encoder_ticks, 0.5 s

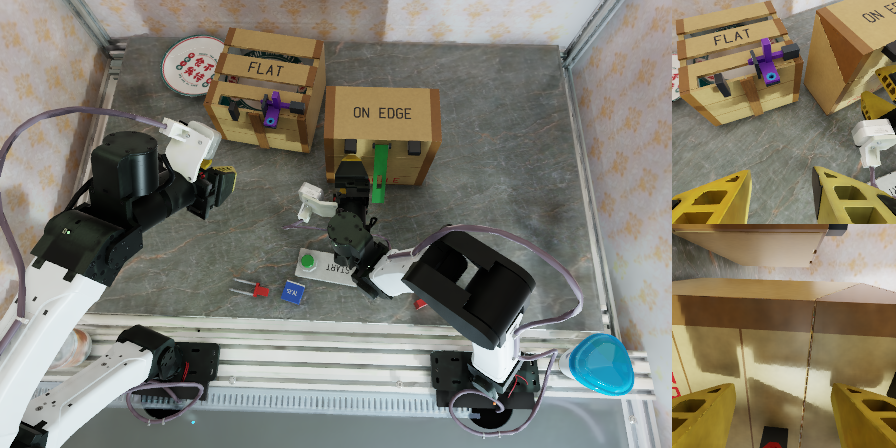R joints 52 115 41 66 52 -85, 367 -42 117, 100 0 -9, 9 2 100, 59. L joints -17 60 57 -35 6 6, 300 178 249, 70 -36 -62, -45 -89 0, 37. Camera 10 -29 844, 32 2 -95, 3 -100 -1
2638,3354,2513,2799,2636,1078,59,1860,2729,2696,1650,2116,2116,37

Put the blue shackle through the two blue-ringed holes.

2644,3377,2531,2825,2653,1081,59,1860,2729,2696,1650,2116,2116,36
